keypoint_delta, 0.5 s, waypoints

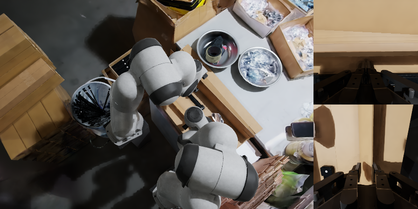R 200 1224 235, 13 99 10, -75 16 -64, 21. L 195 1248 449, 7 100 4, 64 -1 -77, 1. Camera 1249, 0 96 26, 100 0 0

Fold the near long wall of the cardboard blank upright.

R532499526451511459483497486 L497508498492500502498500495
